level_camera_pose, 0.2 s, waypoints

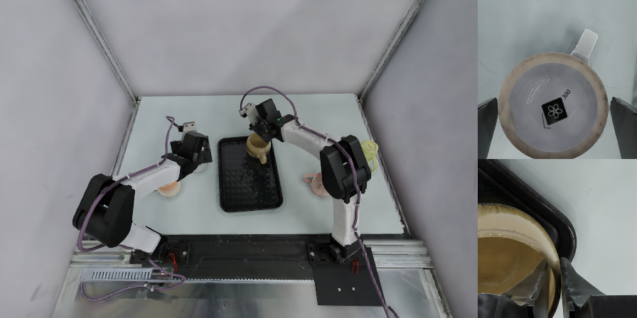R 90 774 575, -23 78 59, 67 -31 67, 8. L -195 778 478, -15 65 74, 98 1 19, 86. Camera 854, -2 86 51, 100 2 0
R522694394477578559567469567008 L451694370485565574598501519086

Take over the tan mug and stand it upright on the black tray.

R523694393477579558567470568000 L451694370485565575598501519086
